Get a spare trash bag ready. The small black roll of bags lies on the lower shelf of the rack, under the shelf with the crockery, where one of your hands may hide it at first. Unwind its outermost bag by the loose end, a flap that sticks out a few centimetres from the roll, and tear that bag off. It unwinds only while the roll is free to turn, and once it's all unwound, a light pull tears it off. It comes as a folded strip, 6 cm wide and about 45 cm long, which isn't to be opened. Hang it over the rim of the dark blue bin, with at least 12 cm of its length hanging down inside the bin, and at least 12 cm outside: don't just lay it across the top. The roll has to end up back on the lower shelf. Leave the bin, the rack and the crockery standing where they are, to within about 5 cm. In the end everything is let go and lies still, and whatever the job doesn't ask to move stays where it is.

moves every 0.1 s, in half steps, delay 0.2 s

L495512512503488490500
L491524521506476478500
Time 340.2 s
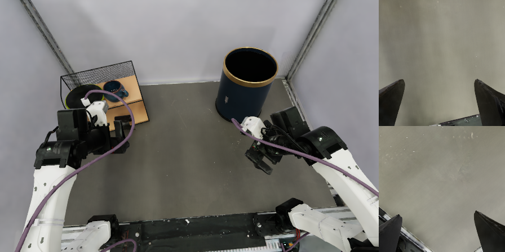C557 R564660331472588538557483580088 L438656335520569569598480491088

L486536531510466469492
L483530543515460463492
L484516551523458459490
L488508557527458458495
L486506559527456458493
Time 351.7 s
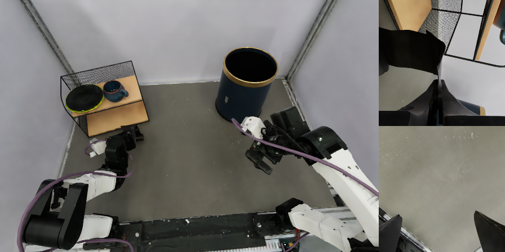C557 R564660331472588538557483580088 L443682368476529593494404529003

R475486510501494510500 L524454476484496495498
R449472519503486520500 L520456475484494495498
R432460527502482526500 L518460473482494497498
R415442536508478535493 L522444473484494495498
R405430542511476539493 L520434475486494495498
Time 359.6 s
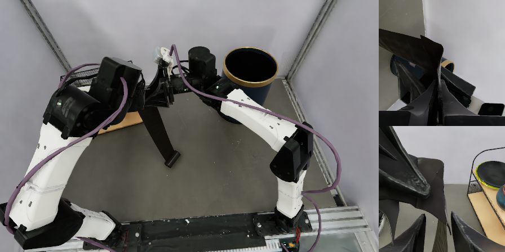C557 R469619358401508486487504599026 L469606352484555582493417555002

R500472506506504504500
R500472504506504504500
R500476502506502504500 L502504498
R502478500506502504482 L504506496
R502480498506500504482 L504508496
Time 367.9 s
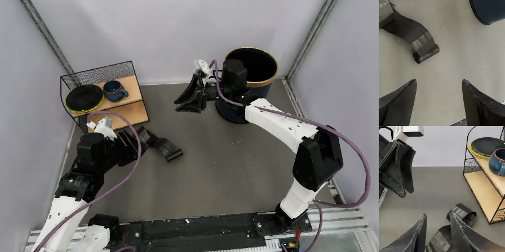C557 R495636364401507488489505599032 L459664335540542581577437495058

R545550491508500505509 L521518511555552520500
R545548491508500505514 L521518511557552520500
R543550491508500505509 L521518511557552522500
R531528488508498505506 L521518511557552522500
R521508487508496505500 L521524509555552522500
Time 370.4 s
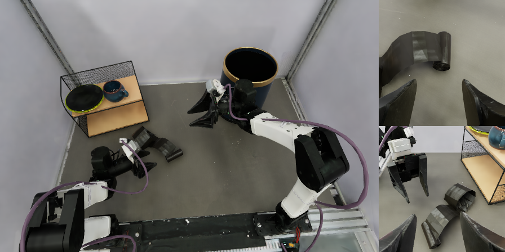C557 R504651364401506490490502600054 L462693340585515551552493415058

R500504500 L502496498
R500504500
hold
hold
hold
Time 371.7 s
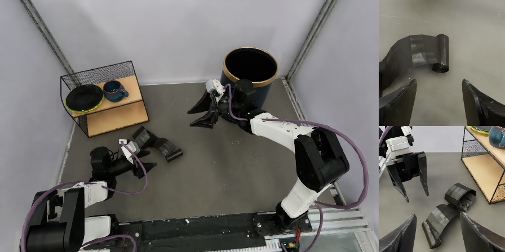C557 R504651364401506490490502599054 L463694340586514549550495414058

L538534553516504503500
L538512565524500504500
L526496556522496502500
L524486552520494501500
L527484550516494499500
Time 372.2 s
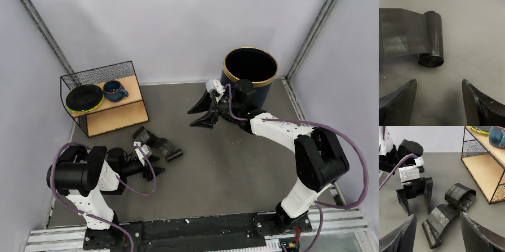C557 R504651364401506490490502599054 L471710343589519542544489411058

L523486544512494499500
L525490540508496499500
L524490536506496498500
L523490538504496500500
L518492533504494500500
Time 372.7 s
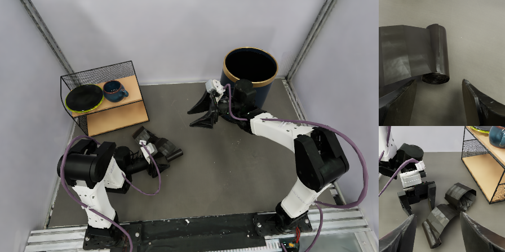C557 R504651364401506490490502599054 L474709346589517543544494411058

L516492529
L516496525
L520496527
L520496529
L518496529
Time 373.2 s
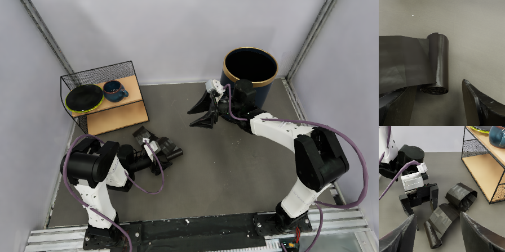C557 R504651364401506490490502599054 L477709349588517544545495411058

L512496525
L508494523
L507494521
L507494521
L507494521
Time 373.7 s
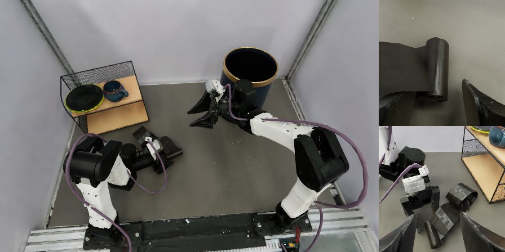C557 R504651364401506490490502599054 L479709350588517544545495411058

L505494516
L503498508
hold
hold
hold
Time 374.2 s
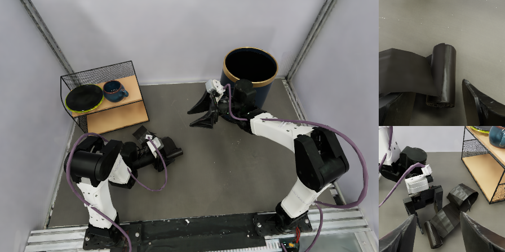C557 R504651364401506490490502599054 L479708352588516546547496412058

hold
L504506500500506504500
L508510501497510508500
L510514499497510512500
L512516495499510510490
L515514491499510508490
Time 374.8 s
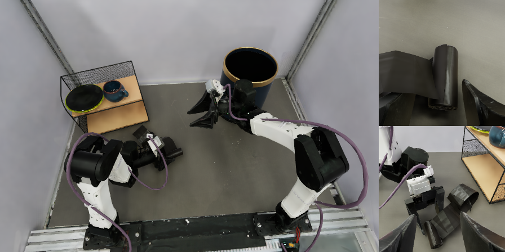C557 R504651364401506490490502599054 L480709354588519545546495411058

L512506495504508506492
L508502499504506504489
L502502498504504504490
L498502498504502504493
hold
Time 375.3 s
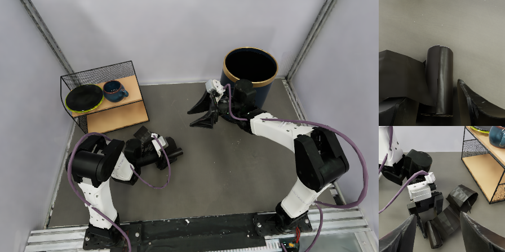C557 R504651364401506490490502599054 L482711353589521541543495410042

hold
hold
L500498500502502502492
L500498500502502500492
L500498500500500500494
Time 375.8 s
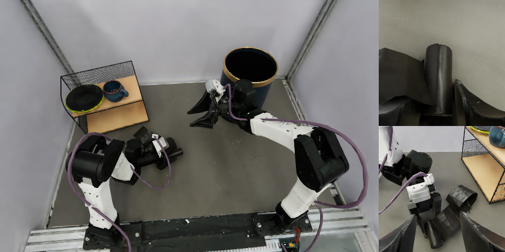C557 R504651364401506490490502599054 L482711353589522540542496409038

hold
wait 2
L500498498500500500492
L500498498500500500492
L500498498500500498493
L500498498500500498495
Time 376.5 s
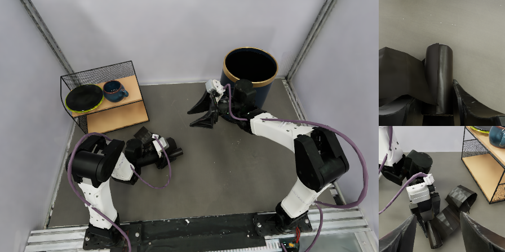C557 R504651364401506490490502599054 L482711353589522540542497409031

hold
hold
L500498498500500500472
hold
L500498498500500500474
L500498498500500500474
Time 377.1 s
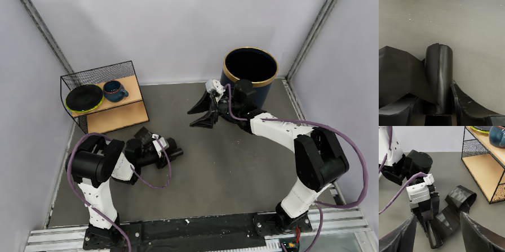C557 R504651364401506490490502599054 L482711353589522540542497409027

L500498500500500500474
hold
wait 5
L496486498
L494470496
L488450493498500498490
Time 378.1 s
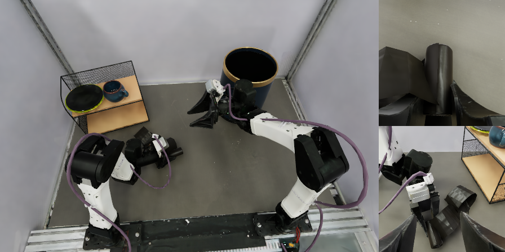C557 R504651364401506490490502599054 L482711353589522540542497409027

L485442491496500498490
L475440486478502492490
L467440480463502487490
L471458482461504487490
L475448484457504485490
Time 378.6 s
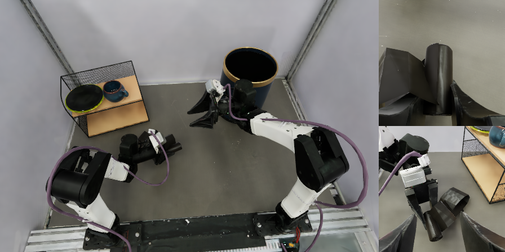C557 R504651364401506490490502599054 L480699352589519541542498409027

L477442482453506483490
L477446482457506485490
L477430482457506481490
L479428481453508481490
L483442481455506483490
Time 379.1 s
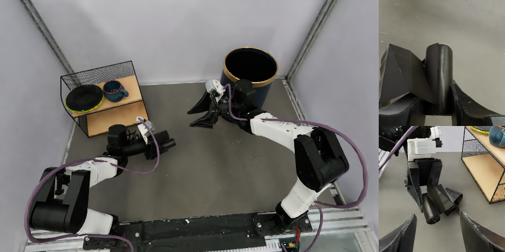C557 R504651364401506490490502599054 L475685350591519538541476412027

L485430483453506481490
L491424481451506479490
L493436485457506481490
R488504497500496500500 L493424487457504479490
R478506494500494500500 L493418485453504477490
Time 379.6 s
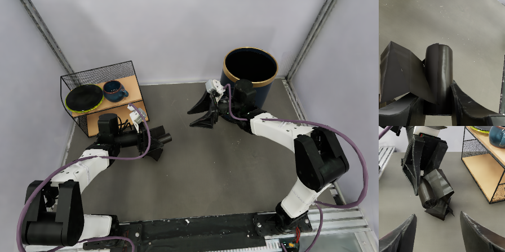C557 R504651364401506490490502599054 L473674349593519533538456419027

R476506494500494500500 L493428487459504481490
R470504494502492502500 L493416491459504479490
R465496490504488504500 L493412487455504479490
R467490490506490504500 L493426489461502479490
R466486492508490505505 L491422491461502479490
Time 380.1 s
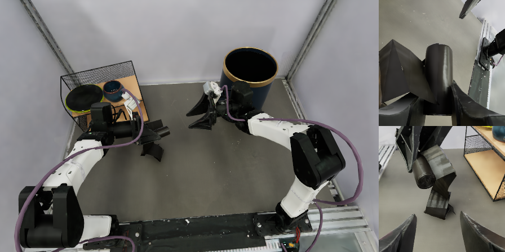C557 R502655363401507488488505599054 L472659348594516529532435431027

R466478494508490505505 L491428489461504479490
R466476494510490507500 L491424491461504481490
R472478496510490505500 L492438495471504484490
R476482494508492505500 L494454496471504486490
R478478496508492505500 L492466495473504486490
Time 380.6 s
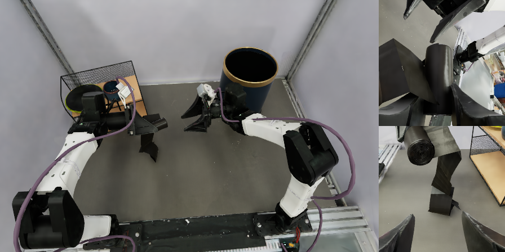C557 R498657362401507484485506599058 L472647347595513527527423442027

R478478494508492505500 L492462499475502486490
R476480494508492505500 L492462503479502489490
R478480494508492505500 L492466503481502489490
R480480497508492505500 L492466503485504491490
R480478497508492505500 L492470503485504491490
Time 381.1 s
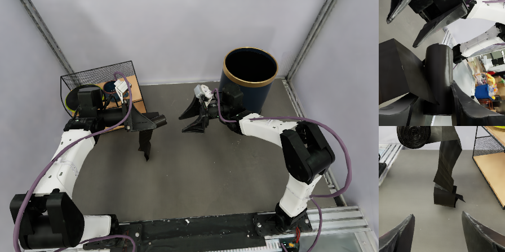C557 R496658362402507482482506598058 L472641345596511526523415453027

R480478497508494505500 L492470505485504491490
R480478495508494505500 L492478505485502491490
R482478495508494505500 L491486507487502491490
R486478497508496505500 L491492507490502493490
R488478499508496505500 L491492509494502494490
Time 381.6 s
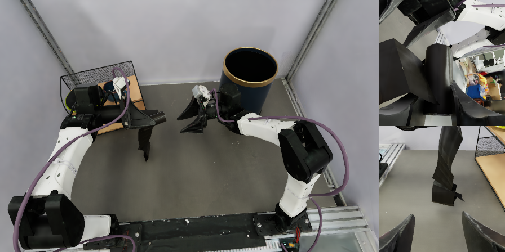C557 R495658361402507480481506598058 L472637345596510525520412457027

R488478499508496505500 L491494509496504496490
R488478499508496505500 L491494509
R488480499508496505500 L493496510
R492488497506496504500 L496498504
R496496500
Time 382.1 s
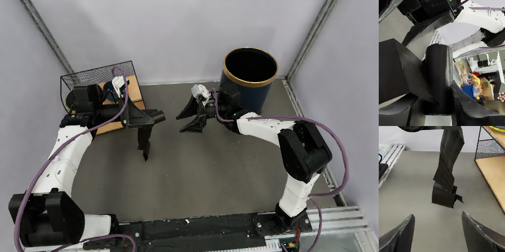C557 R494656361402506480480504598058 L471636346596509525518410460027

hold
hold
hold
hold
hold
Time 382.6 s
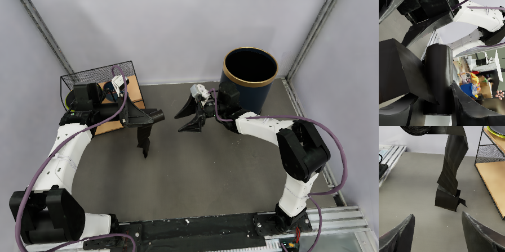C557 R493655361403505478478501598058 L471636346597508523517410460027

hold
hold
hold
R478500506495494508500
R455502511491486519500
R435506516488480527494
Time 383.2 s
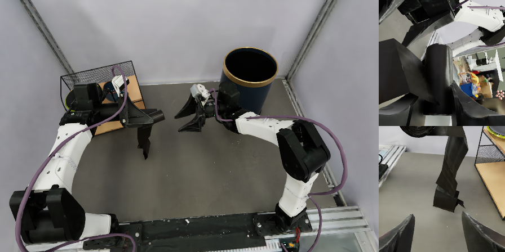C557 R493655361403504478478501597058 L471636346597508523517410460027

R427508511488476531494
R434490499490476531492
R441464490496480534500
R450450476498486526494
R452450469499492518500
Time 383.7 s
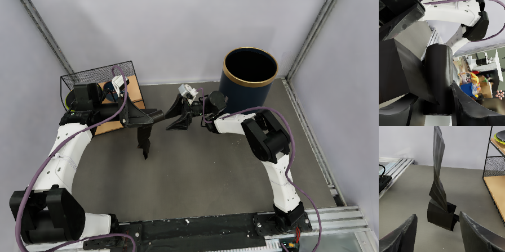C557 R478662367407489465465505593050 L471636346597508523517410460027

R450458472497498512494
R451472483493504508500
R460484495490508503500
R466488504490510503500
R469486508492512503500
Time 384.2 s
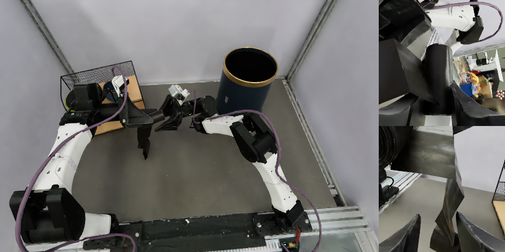C557 R470656360411484457457499590044 L471636346597508523517410460027

R469484508494510504500
R473484508494510504500
R474484506494510502492
R475486508494510502492
R476486506494510502494
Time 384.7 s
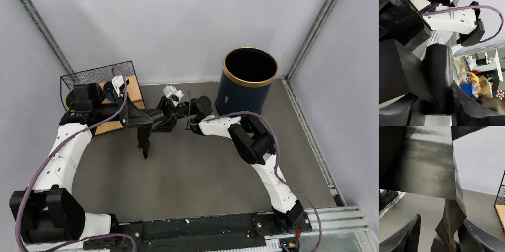C557 R466656359411483458457500591042 L471636346597508523517410460027

R474482504496510504500
R479482507496508504500
R483482507496508504481
R489484511496508504481
R491490511494510502486
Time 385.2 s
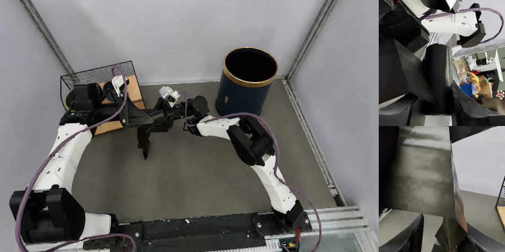C557 R463655358411483458458501591034 L471636346597508523517410460027

R491492511494510502500
R491492511494510502500
R493492508496508502500
R496492504
R498492500500502500482
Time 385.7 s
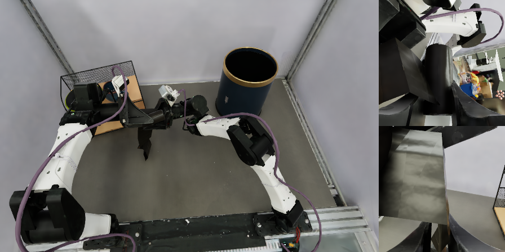C557 R462655359410482461460502592018 L471636346597508523517410460027

R500494498500500500482
R502494496502500500489
R504492496
R504492494
R504492494
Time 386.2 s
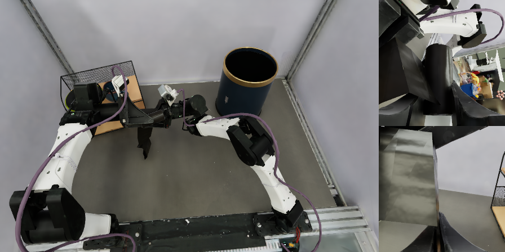C557 R461655360409482463462503592003 L470636346597508523517410460027

R504492494
R504494496
R502496498
hold
hold
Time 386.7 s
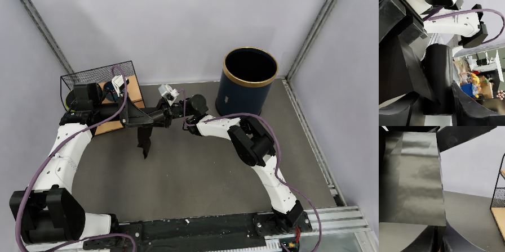C557 R462654359409482463462502593003 L470636346597508524517410460027

hold
R506508504 L496494498
R511512509500500496498 L492488493
R517516513502502494498 L489482491
R519520515503502490498 L487480487
R523520518505502490498 L487482483
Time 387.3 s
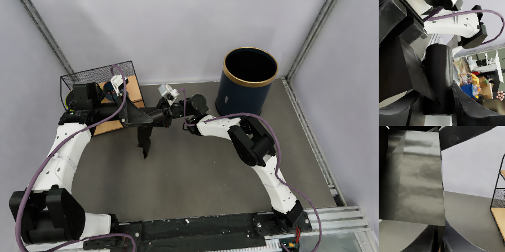C557 R462654359409482463462503593003 L470635346597508524518410460027

R524516524505504490498 L487484481
R521514521505504492498 L493492481
R521518521503504492498 L493490481498504496490
R519520519503502492498 L493488479498506496490
R519522517503502492498 L493486479498506496490
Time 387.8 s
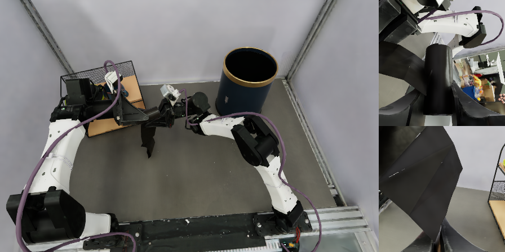C557 R464656361407486465464502593003 L467632345596510526520411460027

R519518519503502492498 L496480478500506496490
R521516517503502492498 L496484476500508494490
R519512517502502494498 L496486476498508494490
R517510513 L497486480498508494490
R513508511 L501490482498508494490
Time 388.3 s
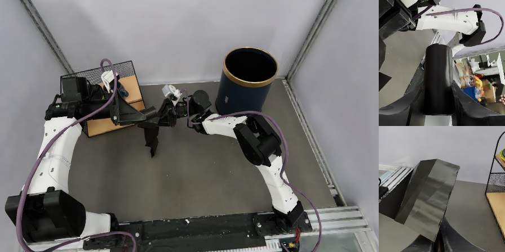C557 R466658363407490466465503594003 L465630344596511527522411460027

R510508507 L503494482497508492490
R510506507 L503494484499508492490
R510504507 L503494486499506492490
R508504507 L503494486499506492490
R506502504 L503494488498506494490
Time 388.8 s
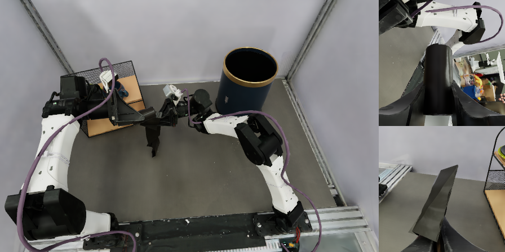C557 R467659363406491466466503594003 L465629343596511526521411460027

L503496490498504494490
L502498494
hold
hold
hold
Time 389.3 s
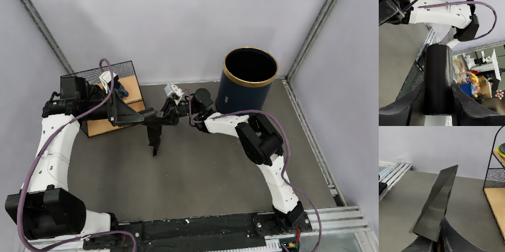C557 R468659364406492466466503594003 L465628342597508524517410459027

L500504500
L500504498
hold
hold
hold
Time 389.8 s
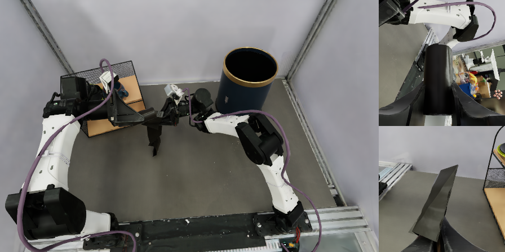C557 R468659364406492466466503594003 L465629342597507524517410460027

hold
hold
hold
hold
hold
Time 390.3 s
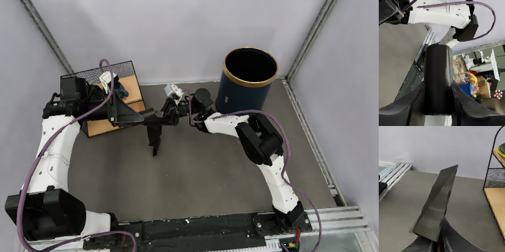C557 R468659364406492466466503594003 L465628342597507524517410460027

hold
R518480507502508496498 L485518507509488509490
R535460516503516492498 L471534510517476517490
R551440522505524488498 L459546515524466524490
R558424534507530488498 L452548523530460528490
R559434542505534486498 L450548531534458530490
R555458542499536484498 L447552538534456530490
